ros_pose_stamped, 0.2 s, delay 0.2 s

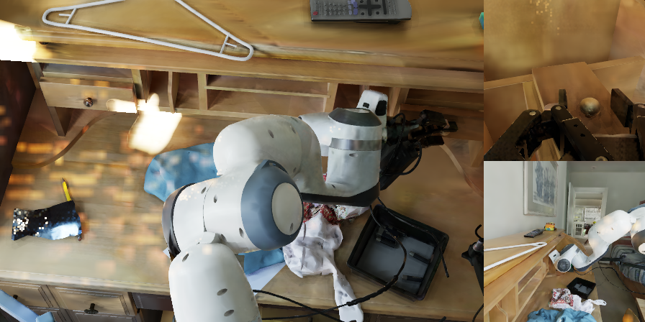R 738 -220 192, 44 -85 -28, -6 28 -96, 46. Camera -188 -26 1352, 54 14 -83, 26 -97 0
pose: {position: {x: 0.7379, y: -0.2200, z: 0.1922}, orientation: {x: -0.158, y: 0.784, z: -0.578, w: 0.165}}
gripper: {position: 0.0458}

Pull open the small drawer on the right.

pose: {position: {x: 0.7385, y: -0.2184, z: 0.1937}, orientation: {x: -0.158, y: 0.783, z: -0.577, w: 0.167}}
gripper: {position: 0.0455}
